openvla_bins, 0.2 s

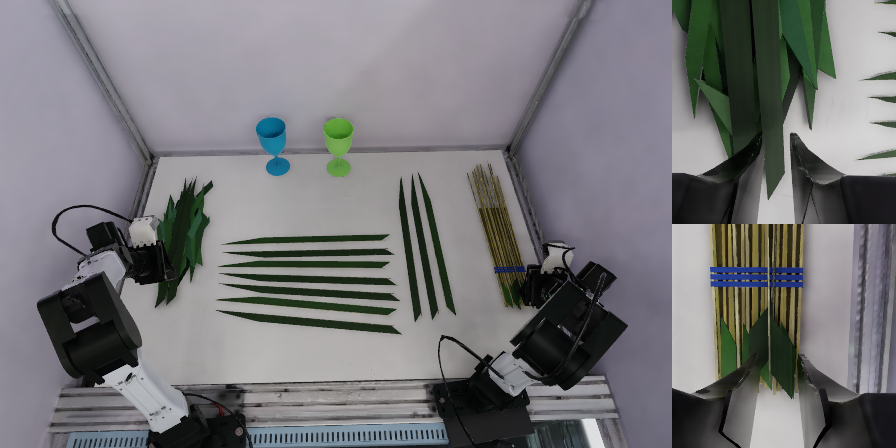R 483 163 1023, -3 -21 98, 100 -2 2, 27. L -423 126 1044, 24 0 97, 96 -15 -23, 17. Camera 985, -1 -55 -84

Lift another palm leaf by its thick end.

127 132 127 115 129 129 76 128 128 129 128 128 128 75
